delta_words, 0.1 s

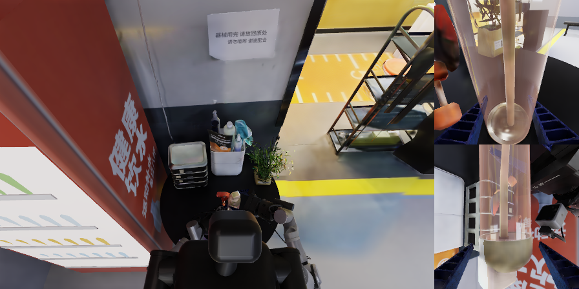R 91 1225 468, -79 43 44, -49 1 -87, 99. L 96 1380 468, 80 18 57, 59 -1 -81, 62. Camera 1432, 0 83 56, 100 0 0

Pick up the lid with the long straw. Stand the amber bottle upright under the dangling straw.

R right 1 down 1 near 1 tipaway 0 open 2 L left 1 down 2 near 1 tipaway 0 close 41
